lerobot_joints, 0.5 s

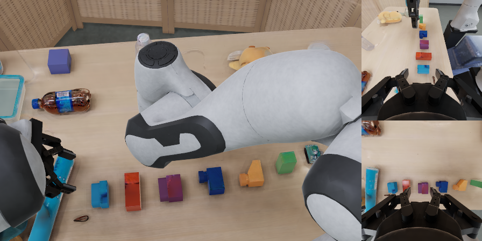R joints 13 -5 23 -147 2 144 -9, 366 14 168, 3 1 -100, -2 -100 -1, 56. L joints 31 -7 -13 -158 -50 122 100, 335 230 139, -1 -66 -75, -100 -1 2, 77. Camera -152 37 1078, 53 -7 -84, -13 -99 0
{"right_j1.pos": 13.0, "right_j2.pos": -5.2, "right_j3.pos": 23.2, "right_j4.pos": -147.0, "right_j5.pos": 2.4, "right_j6.pos": 143.6, "right_j7.pos": -9.4, "right_grip.pos": 66, "left_j1.pos": 30.8, "left_j2.pos": -7.4, "left_j3.pos": -13.2, "left_j4.pos": -157.7, "left_j5.pos": -49.7, "left_j6.pos": 122.3, "left_j7.pos": 100.3, "left_grip.pos": 91}

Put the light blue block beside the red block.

{"right_j1.pos": 12.4, "right_j2.pos": -7.5, "right_j3.pos": 23.4, "right_j4.pos": -148.4, "right_j5.pos": 4.1, "right_j6.pos": 141.9, "right_j7.pos": -12.1, "right_grip.pos": 66, "left_j1.pos": 30.6, "left_j2.pos": -6.7, "left_j3.pos": -13.2, "left_j4.pos": -157.3, "left_j5.pos": -49.7, "left_j6.pos": 122.6, "left_j7.pos": 100.5, "left_grip.pos": 91}
